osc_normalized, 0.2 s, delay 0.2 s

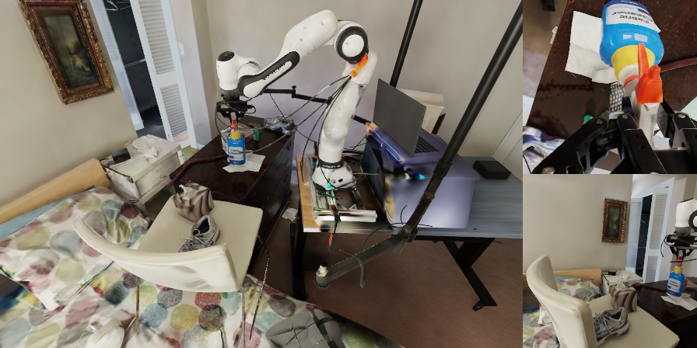R 476 -98 334, 1 -31 -95, 100 8 -2, 24. Camera 285 1052 902, 4 -79 -62, -100 -5 0

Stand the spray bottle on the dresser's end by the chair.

[0.089, 0.121, -0.150, -0.001, 0.003, 0.076, 1.00]
